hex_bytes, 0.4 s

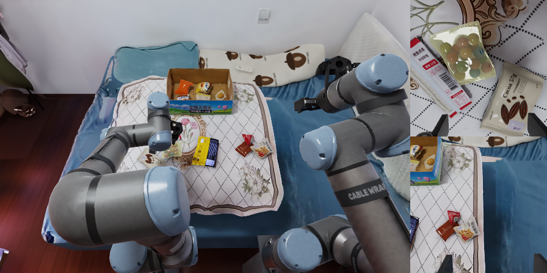R 336 573 485, 1 89 46, 100 -2 1, 88. L -227 886 553, -20 98 5, -18 2 -98, 87. Camera 988, -1 83 56, 100 1 0

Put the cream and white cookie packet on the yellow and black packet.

8008008008008008000007BC8B982182D7C1943000
